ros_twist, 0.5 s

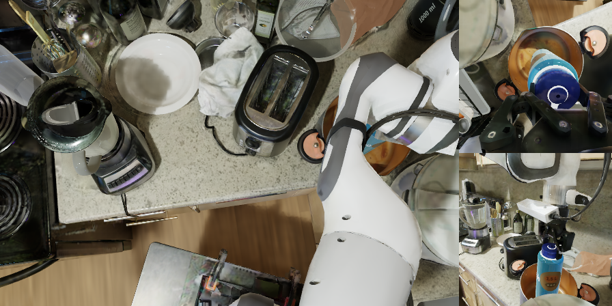R 591 -179 268, 1 -1 -100, -1 100 -1, 69. Camera 264 84 1147, 19 4 -98, 24 -97 0

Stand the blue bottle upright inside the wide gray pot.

twist: {linear: {x: 0.001, y: 0.000, z: 0.000}, angular: {x: 0.00, y: 0.00, z: -0.01}}
gripper: {position: 0.088}
